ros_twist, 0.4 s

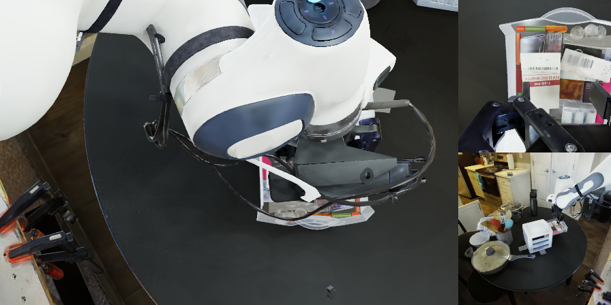R 572 -118 194, 12 -9 -99, -88 46 -15, 66. Camera 344 -279 916, 16 30 -94, 88 -48 0

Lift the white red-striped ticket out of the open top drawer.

twist: {linear: {x: 0.017, y: -0.016, z: -0.004}, angular: {x: 0.01, y: 0.01, z: 0.06}}
gripper: {position: 0.066}
